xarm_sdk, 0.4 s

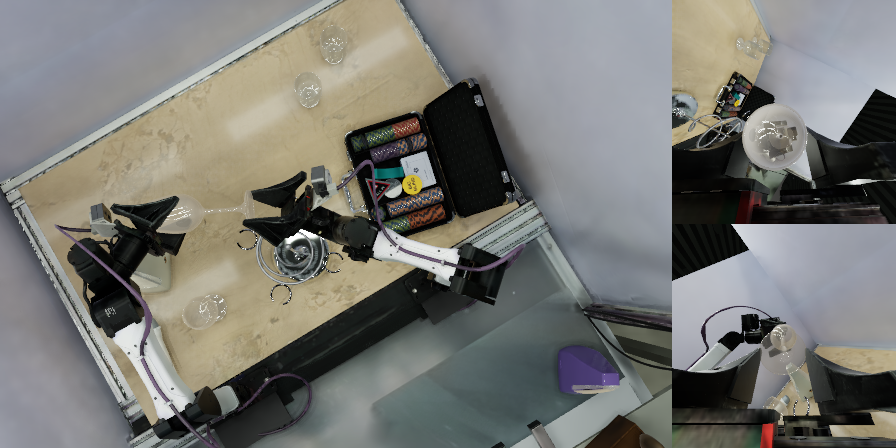R 341 2 393, 71 55 43, 68 -41 -60, 71. L 413 136 375, 47 -80 -37, 45 -15 88, 77. Camera 174 -78 1572, 5 -4 -100, -52 -86 1
right.set_servo_cartesian([340.7, 2.0, 393.1, -54.5, -42.0, -77.8])
right.set_gripper_position(692)
left.set_servo_cartesian([412.6, 136.0, 375.5, 113.0, 16.5, 37.6])
left.set_gripper_position(743)

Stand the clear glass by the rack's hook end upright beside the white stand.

right.set_servo_cartesian([340.5, 2.2, 393.9, -54.4, -42.1, -77.8])
right.set_gripper_position(567)
left.set_servo_cartesian([412.1, 132.3, 378.6, 112.0, 16.1, 36.7])
left.set_gripper_position(604)
